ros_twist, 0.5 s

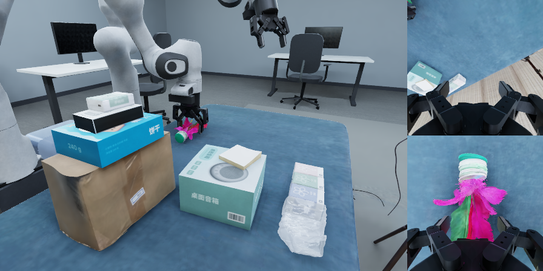R 332 229 17, 0 -1 -100, -100 -4 0, 81. L 590 362 332, 33 -29 -90, 65 76 0, 85. Camera 751 -520 373, -40 82 -41, 90 44 1

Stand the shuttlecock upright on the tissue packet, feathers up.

right_twist: {linear: {x: 0.000, y: 0.000, z: 0.001}, angular: {x: 0.00, y: 0.00, z: 0.00}}
right_gripper: {position: 0.036}
left_twist: {linear: {x: 0.000, y: 0.000, z: 0.000}, angular: {x: 0.00, y: 0.00, z: 0.00}}
left_gripper: {position: 0.085}
